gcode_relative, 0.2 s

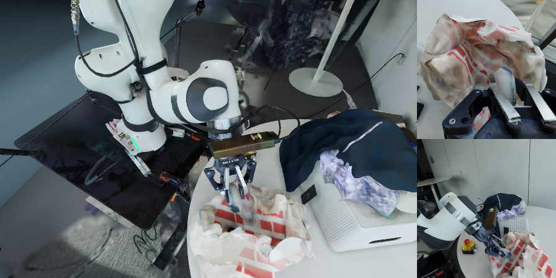R 423 -112 170, 42 -43 -80, -71 -70 0, 39. Camera 490 -368 696, -33 57 -75, 87 50 0

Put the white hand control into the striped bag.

G91 G1 X10.5 Y-10.1 Z-21.0 A0.0 B0.0 C0.3 S0.3
